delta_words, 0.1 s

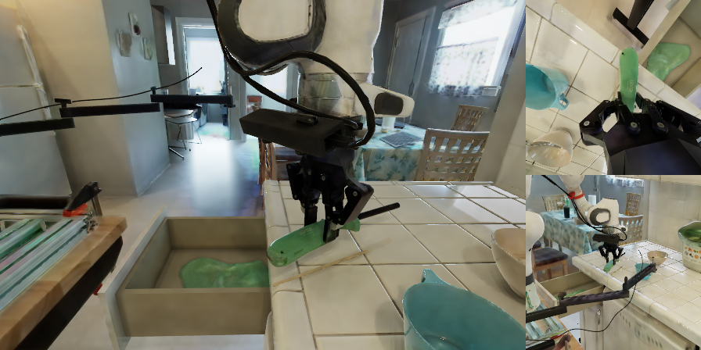R 89 212 330, 1 100 -1, -58 1 82, 37. Camera 263, 0 36 93, 100 -1 0

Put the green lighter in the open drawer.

R left 39 up 57 away 11 cw 1 tipleft 1 close 36
